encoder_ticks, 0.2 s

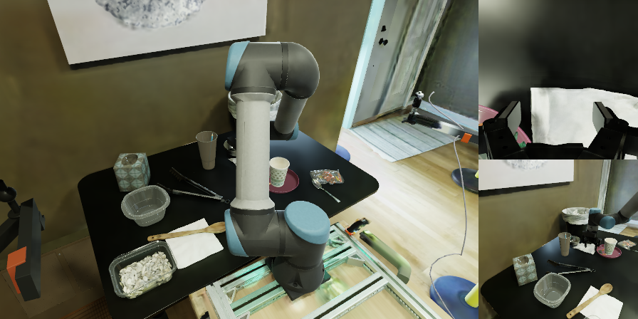R joints -208 -58 112 -144 -90 -124, 556 -144 63, 1 0 -100, 99 10 1, 68. Camera -355 387 852, 72 -39 -58, -47 -88 1
-318,1388,3319,409,1025,638,68

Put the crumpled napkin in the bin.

-320,1391,3320,409,1026,638,68
